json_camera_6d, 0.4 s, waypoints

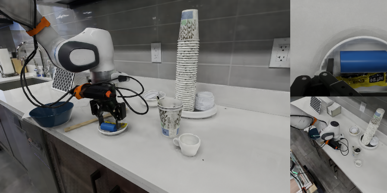R -135 113 622, 5 95 32, -91 -9 40, 75. Camera 332, -5 -94 -33
{"arm": {"position": [-0.135, 0.113, 0.622], "rotation": [-0.405, 0.314, -0.859, -0.913, -0.090, 0.398], "gripper": 0.075}}

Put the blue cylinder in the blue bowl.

{"arm": {"position": [-0.139, 0.115, 0.620], "rotation": [-0.404, 0.317, -0.858, -0.914, -0.091, 0.396], "gripper": 0.034}}
